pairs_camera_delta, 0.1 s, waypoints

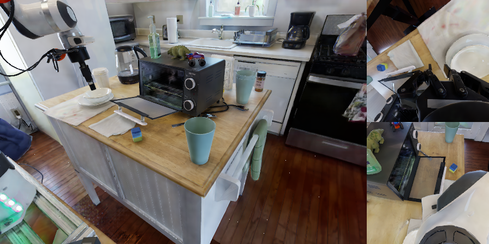R -409 -158 821, 23 89 39, -44 -26 86, 40. Camera 413, -4 -84 -54

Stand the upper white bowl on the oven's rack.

position x=-33 y=-16 z=+62 rotation rx=-1.3 ry=+13.2 rz=+15.1 grip=-1
